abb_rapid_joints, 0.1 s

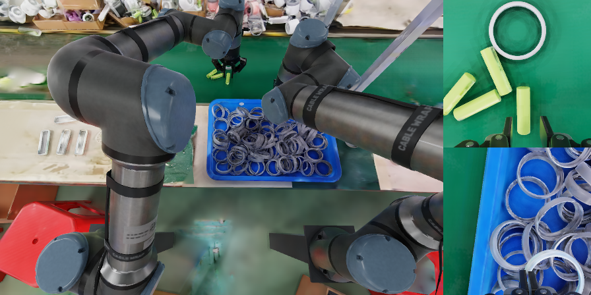R joints -58 -102 -117 -52 90 113, 488 -198 87, 0 0 -100, -99 -16 0, 4. L joints -109 -137 -69 -64 90 -13, 677 -24 35, 0 0 -100, -11 -99 0, 29. Camera 69 3 747, 36 0 -93, 1 -100 0
T_ROB_R: MoveAbsJ [-57.7,-101.6,-116.7,-51.7,90.2,112.9], vmax, fine, tool0;
T_ROB_R: g_MoveTo 4.4;
T_ROB_L: MoveAbsJ [-108.8,-136.5,-69.3,-64.3,89.9,-13.0], vmax, fine, tool0;
T_ROB_L: g_MoveTo 29.4;

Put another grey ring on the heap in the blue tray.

T_ROB_R: MoveAbsJ [-57.8,-101.9,-117.1,-51.0,90.2,112.4], vmax, fine, tool0;
T_ROB_R: g_MoveTo 20.2;
T_ROB_L: MoveAbsJ [-108.7,-138.1,-70.4,-61.7,89.9,-13.1], vmax, fine, tool0;
T_ROB_L: g_MoveTo 29.1;
